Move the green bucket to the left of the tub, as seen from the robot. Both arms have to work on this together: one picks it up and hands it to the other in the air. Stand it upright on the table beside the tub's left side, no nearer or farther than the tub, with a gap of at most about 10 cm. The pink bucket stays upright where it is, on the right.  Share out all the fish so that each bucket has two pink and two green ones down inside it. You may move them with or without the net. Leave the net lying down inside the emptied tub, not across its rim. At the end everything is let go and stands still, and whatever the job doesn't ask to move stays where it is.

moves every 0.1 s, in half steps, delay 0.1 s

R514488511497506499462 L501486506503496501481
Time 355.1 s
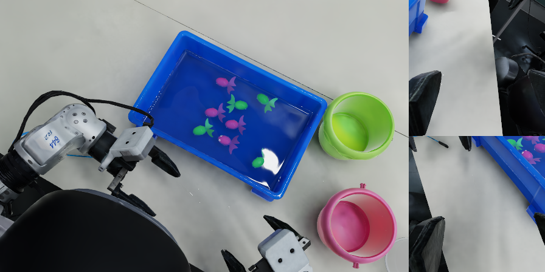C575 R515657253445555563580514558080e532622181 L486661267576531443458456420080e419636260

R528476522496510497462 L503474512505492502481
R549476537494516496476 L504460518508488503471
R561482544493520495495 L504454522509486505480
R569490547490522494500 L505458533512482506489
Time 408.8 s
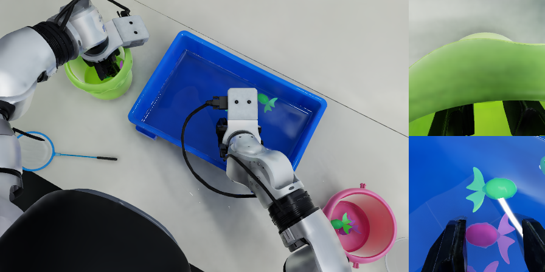C575 R515680305498580560600503499040e536630241 L457678330505600501541499409025e442606295

R496504495498498501492
R496504495498498501492
R496504495498498501492
R496504497498498501495
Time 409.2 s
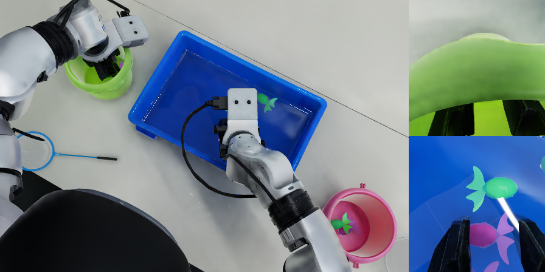C575 R515680305498580560600502499036e536630241 L457678330505600501542498409025e442606295

R496504497498498501506
R498482496 L500480500
R498460496 L500460500
R497440499 L502444499
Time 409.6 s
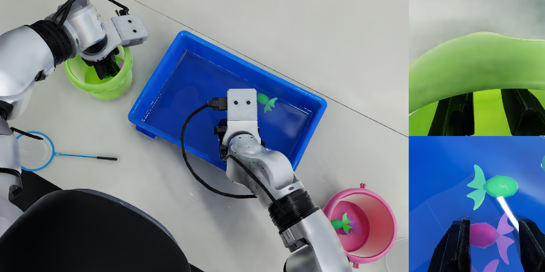C575 R514679304497581559600503501036e537629241 L457676330506600501542498409025e441605295

R505424506 L503442496
R504422505 L502440495
R504422505 L501442493
R504422505 L497442495
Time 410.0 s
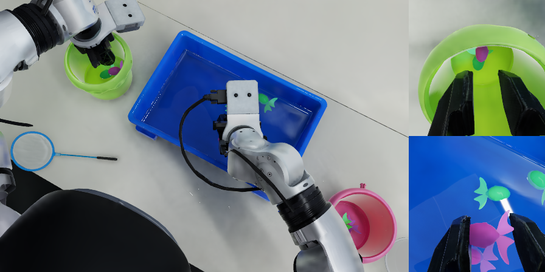C575 R514669304497581559600503502036e539626242 L457664331507600501543498410025e439598295

R504424505e499488512 L496442497
R504448503e497498508 L496462497
R506470504 L497486499
R511486504
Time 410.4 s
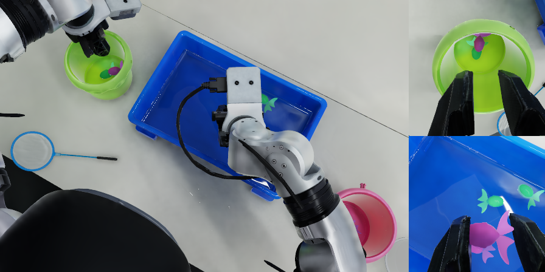C575 R513659304496581559600503502036e539624244 L457656330506600500542498410025e438593294

R509490505
R508492503
R506494504
R504496503
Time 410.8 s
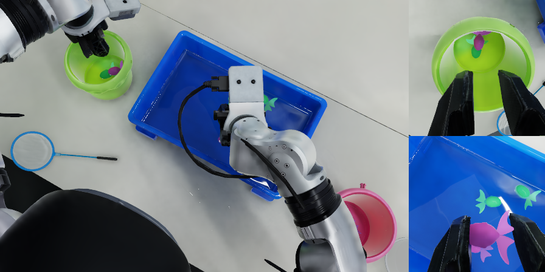C575 R514658304497580559600503502036e540624244 L457656330506600500542498409025e438592294

R504496503
hold
hold
hold
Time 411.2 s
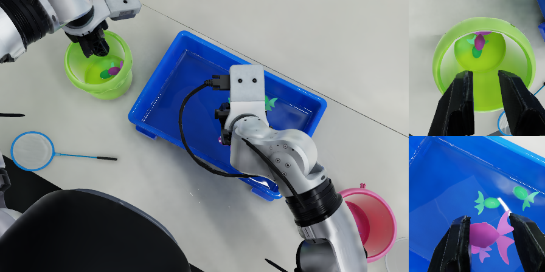C575 R514657305497580560600503501036e540624244 L457656330505600500542498409025e438592294

hold
R516498488497496499500 L519496493500508500507
R533498475494490496500 L537492484499514498507
R546494462489482496500 L557492475497520499505
R545496454487476500500 L568496470496522497500
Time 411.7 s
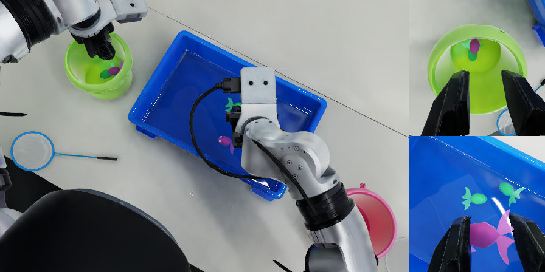C575 R520657302499582558600500502036e543622242 L460655329505600500537498407031e439592294

R543494451487474500500e531478467 L573500467496522495500
R543492451487474500500e529476468 L570504466496522495500
R549494450488474497500 L569506464496522495500
R558496445485476496500 L570508462496524495500
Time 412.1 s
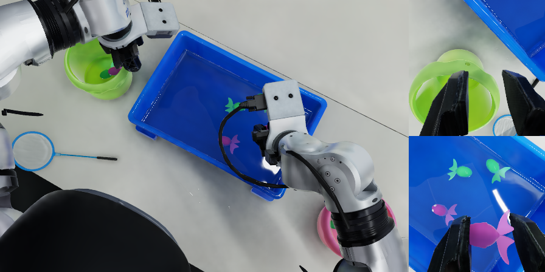C575 R528656294491586550599500517036e549617236 L472656323506600496524495403032e445592295

R549496445486476498500 L569510463497522495500
R555498443486478494500 L570512460497524493500
R548498444487478495500 L565514460495522494500
R546500443485476496500e518444454 L562518457494522496500
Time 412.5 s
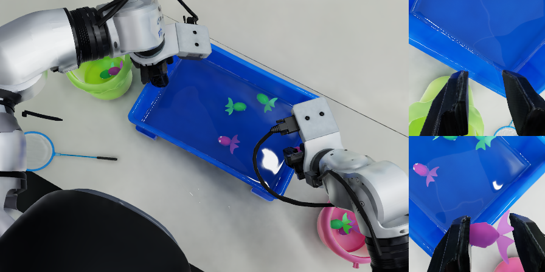C575 R539654284487590542596500529036e554609228 L484658317507600494509493401032e451594295

R547498444485476496500e511446455 L562520457496522495500
R547502442485476496500 L560520458496522495500
R544506439486476498500 L559522456496522495500
R548502439487478495500 L559522456496522495500e538528491
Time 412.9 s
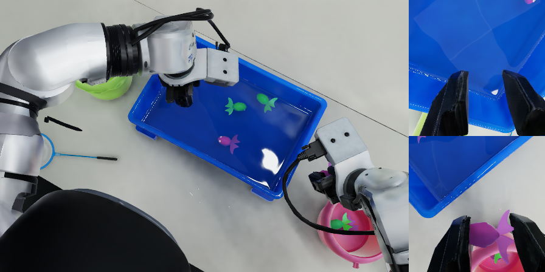C575 R547653274485593533591501541036e556600221 L494662309507599490494490401032e458597295

R531502458490484498500 L536512474497512495500
R527508460490486498500 L533508480498510496500
R529510459488488499500 L533506477498512496500
R536508454489488496500 L533512475498512496500
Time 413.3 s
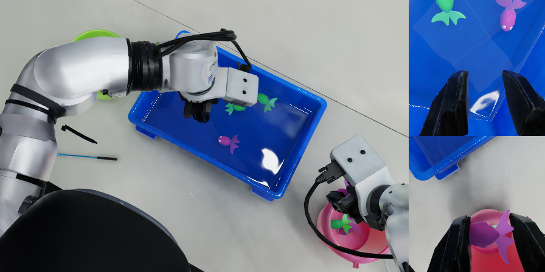C575 R553652267483595527586501550036e556596215 L502665303507599487485488402032e463600293

R525508468492492497500 L521508483498508496500
R520508473492494497500 L518506487499506498500
R519508475492496497500 L520504486499508498500
R524508471492496497500 L519506484499508498500
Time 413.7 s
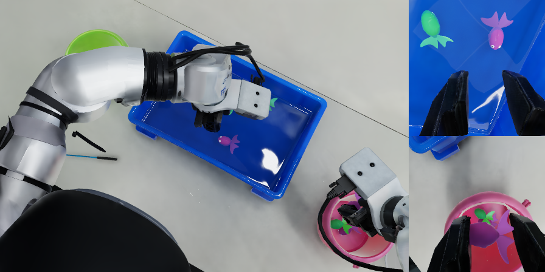C575 R556652263482596523583502555036e556594213 L506667300507599486479488403032e467602292

R522508472492498497500 L515506486499506498500
R519508475493498499500 L513504489499506498500
R519508475493498499500 L513504489
R518508473492498497500 L513504489499506498500
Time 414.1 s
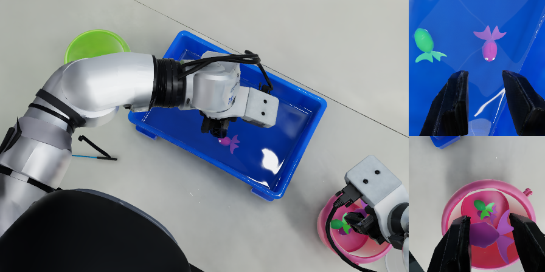C575 R558653260482596521582502558036e555594211 L508668297508599485476488404032e469602291

R517508476494498496500 L510504489
R513508481495500498500 L507504492
R510506484 L505502496
R511504486
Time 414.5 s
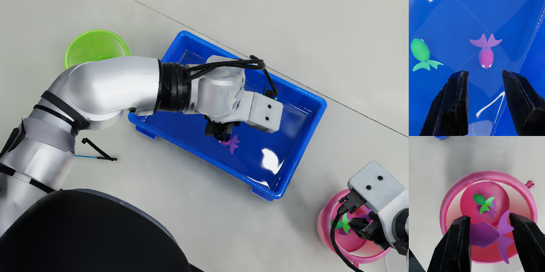C575 R559653259483596520580502560036e555593210 L510668296508599485474487404032e470603290

R509504487495502498500
R509506487
R509506487495502498500
R506504490
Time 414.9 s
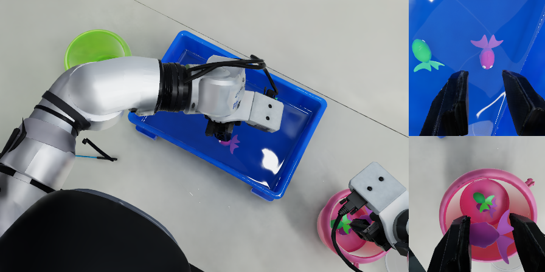C575 R560653258483597519580502559036e555593210 L510668296508599485474488404032e470603290

R505502496
R503502496
hold
hold
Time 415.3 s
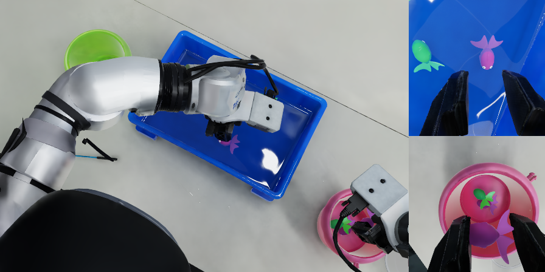C575 R561654257483597518581503559036e555593210 L510668296508599485474488404032e470603290

hold
hold
R501528502 L497516493496500506500
R501558502 L493532486494500512500
R502578504 L490544494499498512500
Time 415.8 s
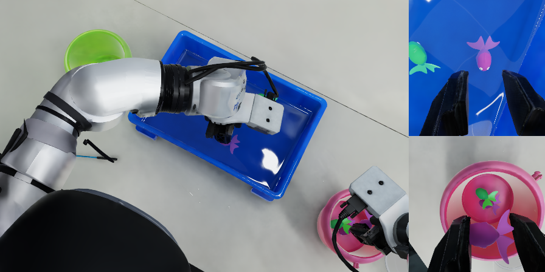C575 R560657256482597517581504559036e555594210 L510670294506598483473485405032e471604289

R504580505 L492546502503498510500
R503572507 L496542506
R507564505 L498538510
R504544505 L497528512
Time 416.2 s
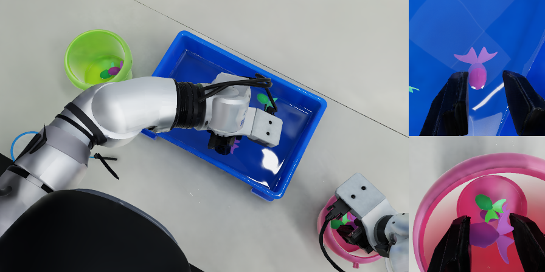C575 R560670257482597517581505559036e556601213 L510678292501598482473482405032e475609286

R505528502 L496520511
R504512503502500499514 L497510508503500501495
R499506503502500499512 L496504506501500502495
R499504503500500500507 L496502506501500502492
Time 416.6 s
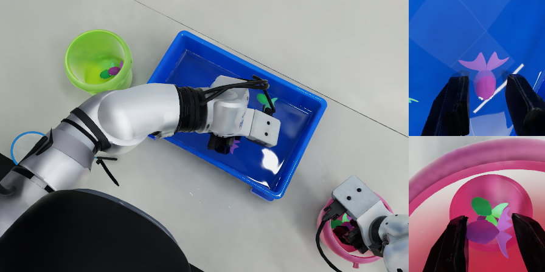C575 R561675257483597517581504559043e556604214 L510681293501598482474483405029e475612285

R497502504 L496500506503500501492
R497502504 L495500504503500501492
R497500504 L496502502503500501492
R497500504 L497500504501498502492
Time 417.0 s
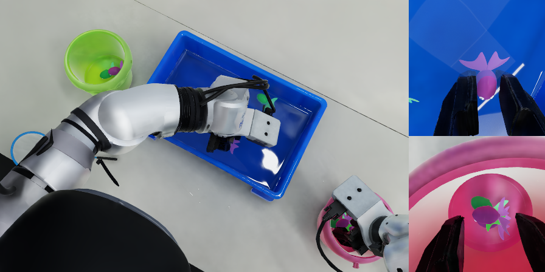C575 R561675257483597517581504558047e556605214 L510681293501598482473483405019e476612285

L498500505500498500493
L499500503500500500494
L500500500500502500495
L498500501500500500495
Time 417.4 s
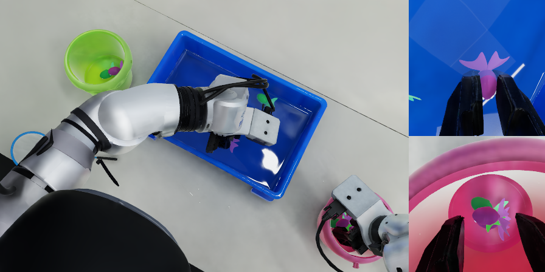C575 R561675257483597517581504558047e556604214 L509681293501598482474483405015e475611285

R498480501 L500480500500500500506
R500460500 L500460500
R500444500 L502442499
R497438499 L502438495
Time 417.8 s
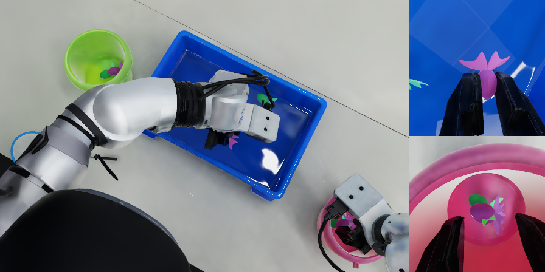C575 R562671257485597517581502559047e556602213 L509677295500599484474485405015e475609286

R493436499 L503436492
R493436499 L503436492
R493436499 L503436492
R493436499 L503436492
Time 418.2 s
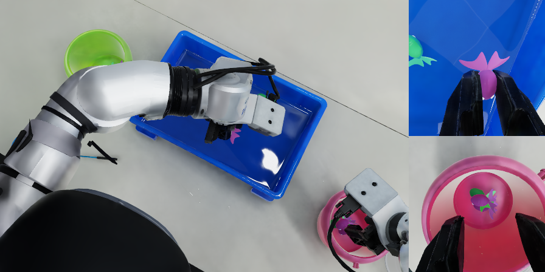C575 R562660257485597518581502559047e556596211 L509666295500599484474485405015e473601289

R496458497 L502458495
R495480498 L504480494
R496494500 L504494494
R497494499 L505494497
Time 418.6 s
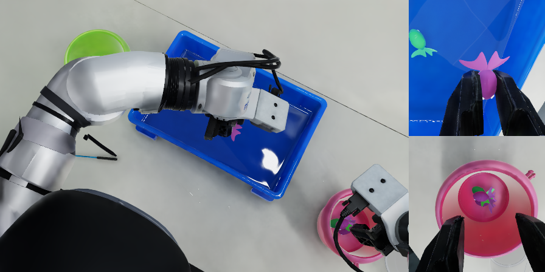C575 R561654257485597517581502559047e555593210 L509660294500599483474484405015e472597289

R500494500 L505494497
R498496501 L504494500
L504496500
hold
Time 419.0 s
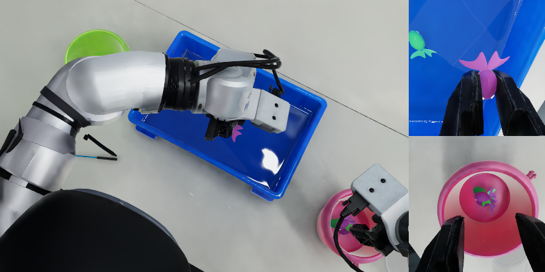C575 R561654257484597517581503559047e555593210 L509659294500599483474484405015e472597289

hold
hold
hold
R493496519503508501500 L488498512502496499500
R484492536505518502500 L474496524502490499500
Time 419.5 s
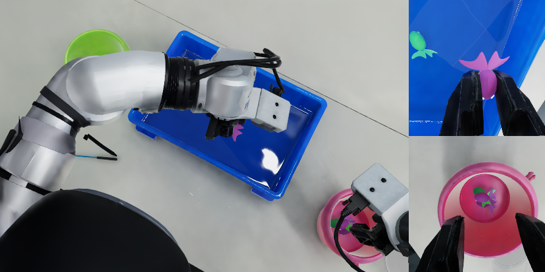C575 R561654258483597518581503559047e555594211 L509659294501598483474483405015e472597289

R477494558507528501505 L460496537503486496500
R474498566509532500505 L456498537503484496500
R473502568507536501500 L453500536503486496500
R475502568507538501500 L452498534503486496500
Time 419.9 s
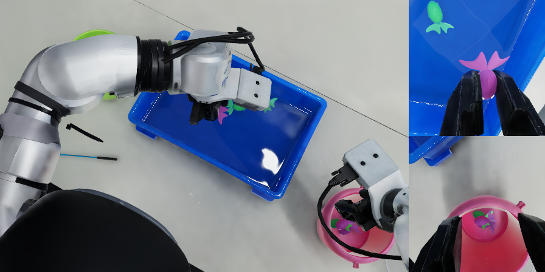C575 R556653267484596524589503546051e556597217 L502658301505599485483486402015e465595293

R475502568508538498500 L452498534503486496500
R470502568509536500500 L451498537503484496500
R475498568508538498500 L454498533503484496500
R475498568507538501500 L451498532503484496500
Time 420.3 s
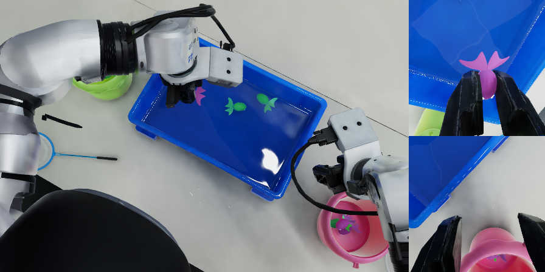C575 R550654280489594532596502526051e555605228 L493657309508599488494489401015e456594295

R474500566507538501500 L451498532503484496500
R475500563508536498500 L450500531503486496500
R472500562508536498500e466524550 L449500531503486496500
R472498562509536500500e470510543 L446500530503486496500
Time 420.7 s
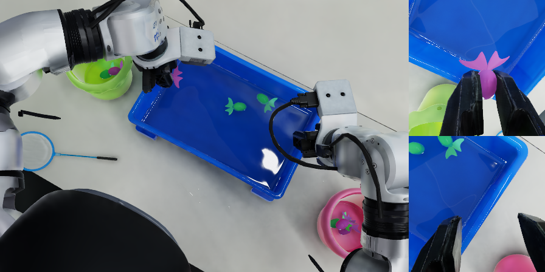C575 R543656292495593537600503505051e548614239 L484655315512599492505491401015e447593295

R466498567510536502500 L444500531503486496500
R456502570510534502500 L445500529503486496500
R455504568509534500500 L441500530504484498500
R457504567511534499500 L441500530504484498500
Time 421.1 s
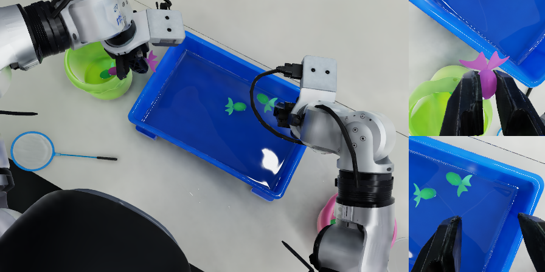C575 R537657303502591542598505483051e542617246 L474654321516599495515493401015e440593294

R475498545507524497500 L463502520504490498500
R483506539508520494500 L464506517504490498500
R485514534508518494500 L463508516503490501500
R480518536508516494500 L462506518502490499500
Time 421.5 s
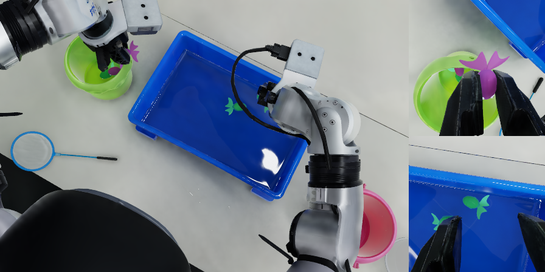C575 R532660310508590544594509466051e536619251 L467654325518598498523494403015e435593293

R485520525506510495500 L468506516503492501500
R486520518505506496500 L468508511503492501500
R487514515505502496500 L475510508500494500500e485514496
R486512511505500496500 L478510506e488514497
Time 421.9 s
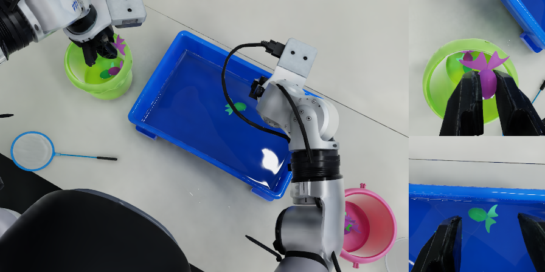C575 R531664313512589544590509457051e533621252 L462655328519598500528495404015e432593292

R489510510504500494500 L485502510502496499500
R486510511505498496500 L485500510
R486508511505498496500 L484504508503496501500
R486508509505498496500 L485506505
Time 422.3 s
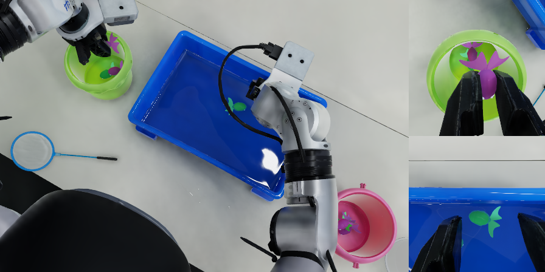C575 R530668314514588544588509454051e531622252 L459655329519598501530495405015e431594292

R486502509503496496500 L488506503
R486496509503494496500 L492504502
R486492509502492495500 L494504501
R486488511504492494500 L494504501
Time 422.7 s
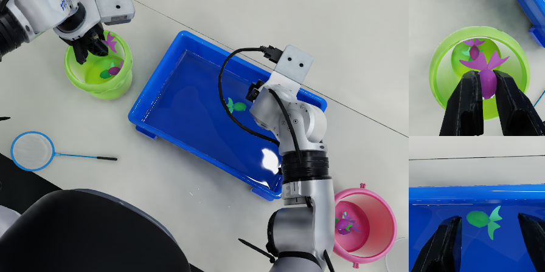C575 R531670314515589544587509452051e531623252 L458655329520598502530496405015e430595292

R486488511504492494500 L494504501
R486488511505492496500 L494504501
R488490508503494496500 L496504500
R492492506
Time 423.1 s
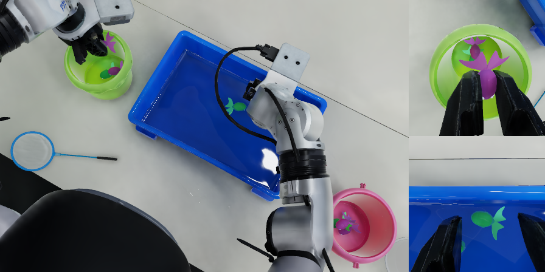C575 R529669314515588545589508454051e530623253 L458656329519598502531496405015e430595292

R497496504
hold
hold
hold
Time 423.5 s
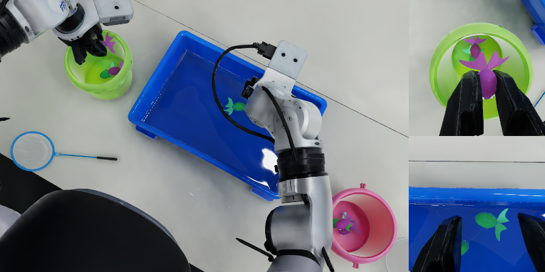C575 R529668315515588546589508455051e530623253 L458656329519598502531496405015e430595292

R502516499498504496500 L500526500
R502534499497510493500 L501554502
R504544500497510493500 L503572501
R507550497497508493500 L510572502
R510544497497506495500 L506564504
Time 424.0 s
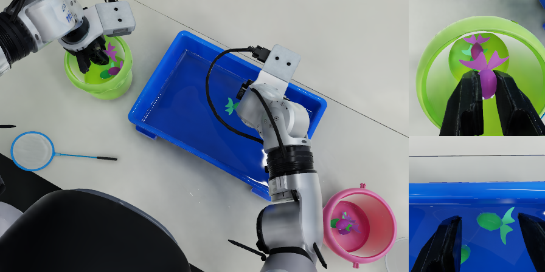C575 R528673315519588543588504452051e527623254 L457666329517598502531496405015e431600292

R506540499 L504556505
R508530498 L504536505
R506522499 L505522502
R504512500502500499495 L503510501501498497514
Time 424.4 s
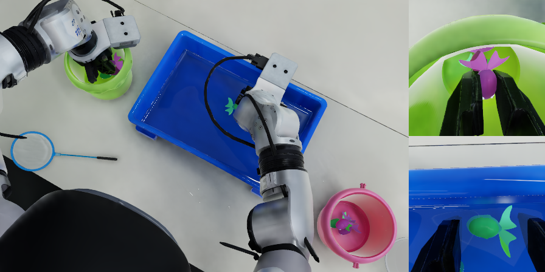C575 R529680315521588542587503451051e525624255 L457675330518598502531496405015e433605293

R504506500502500499495 L504506498499498498512
R502502499500500500492 L505502497499498498507
R501504497500500500492
R503504496500500500492 L503500496
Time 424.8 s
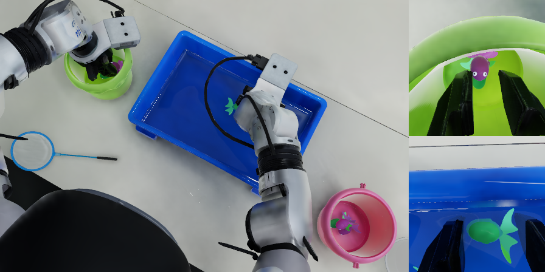C575 R529680315521588543587503451043e524623255 L457676330519598503531497405026e433606293

R504504498500500500492 L503502496
R504502498499500498492 L503500496
R504502498499500498492
R501502497499500498492
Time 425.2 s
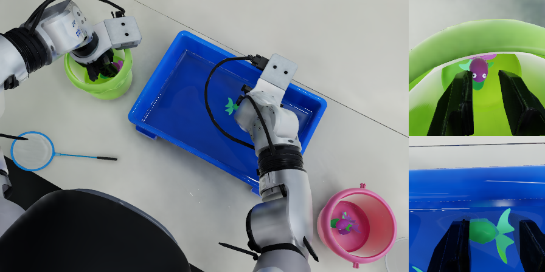C575 R529680315521588543587503451036e524624255 L458676330519598503532496405026e433606293

R501502497500500500495
R501502497500500500506
R501480497 L500482500
R502460499 L501462502
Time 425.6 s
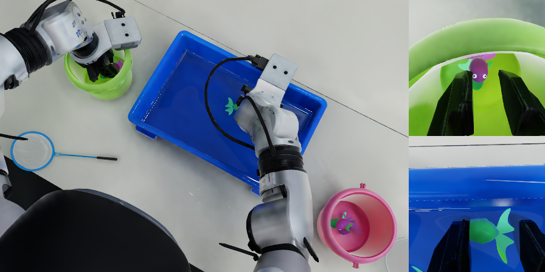C575 R529680315522587544587503451036e525624255 L458676329519598503532496405026e433605293

R496440500 L500448500
R490430503 L498446496
R491426504 L499446494
R493426503 L500446496
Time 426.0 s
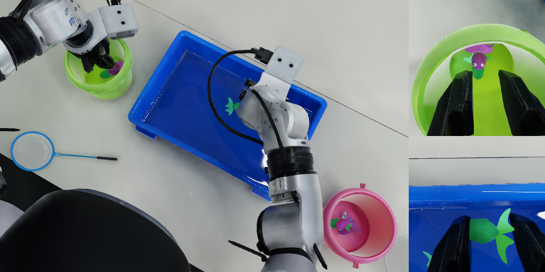C575 R530672314523587543587501451036e528623254 L458666330519598504532497405026e431600292

R492422506 L500446496
R493422503 L496446497
R495448503 L495466498
R495472503 L496488497
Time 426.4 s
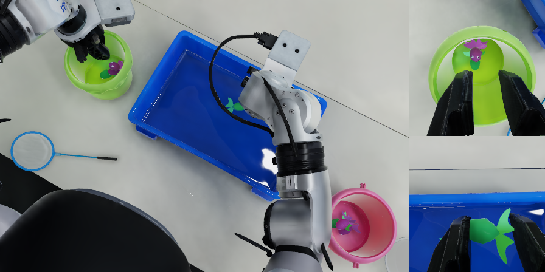C575 R530660315523587543587501451036e530621254 L458656330520598503532496405026e430595292

R496486502
R497488504
R497490504
R499492503
